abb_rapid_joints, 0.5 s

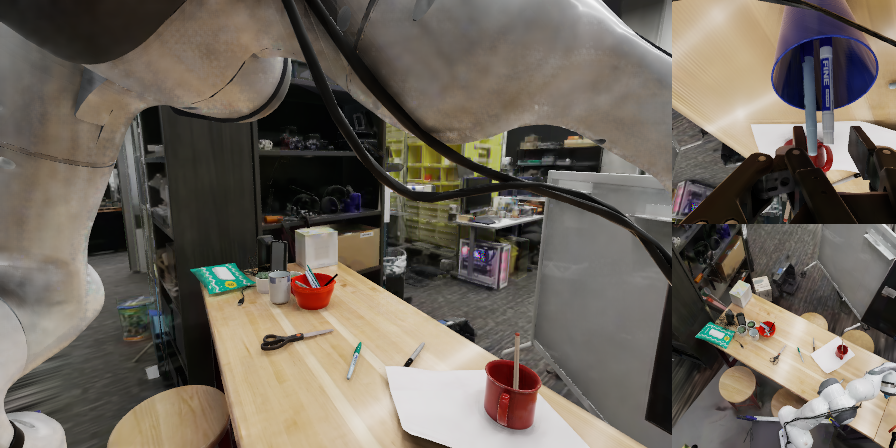R joints -57 27 -13 -100 43 112 -124, 350 -538 143, 47 29 -83, -53 85 -1, 37. Camera -38 -409 460, 82 54 -19, 55 -84 0
MoveAbsJ [-57.1,27.1,-12.6,-99.6,43.4,112.0,-123.8], vmax, fine, tool0;
g_MoveTo 37.2;

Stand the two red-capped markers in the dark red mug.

MoveAbsJ [-51.8,13.6,-11.1,-109.9,38.2,114.0,-119.6], vmax, fine, tool0;
g_MoveTo 31.0;
